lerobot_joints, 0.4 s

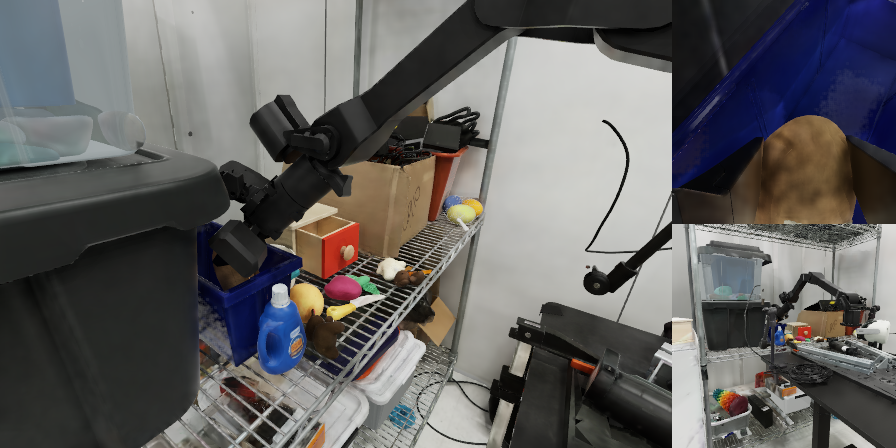R joints 3 155 117 -9 -20 -23, 643 97 142, 63 38 -68, 55 -83 4, 36. Camera 256 324 357, 59 -72 -37, -77 -64 2
{"j1.pos": 3.3, "j2.pos": 154.7, "j3.pos": 116.9, "j4.pos": -8.7, "j5.pos": -20.2, "j6.pos": -23.1, "grip.pos": 42}

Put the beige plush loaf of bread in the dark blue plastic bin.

{"j1.pos": 3.7, "j2.pos": 157.2, "j3.pos": 121.4, "j4.pos": -12.5, "j5.pos": -19.3, "j6.pos": -24.0, "grip.pos": 34}
